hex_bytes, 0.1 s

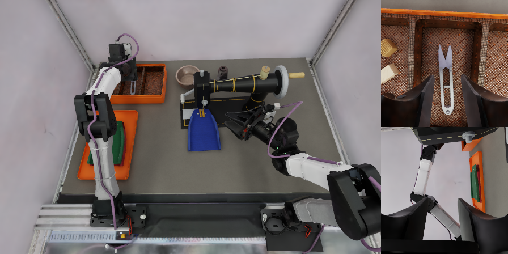R 111 663 401, -71 7 70, -1 99 -11, 44. L -315 793 726, -4 72 70, 100 0 6, 39. Camera 858, -3 87 49, 100 4 0

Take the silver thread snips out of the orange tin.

80080080080080080087F80A802801800800800974
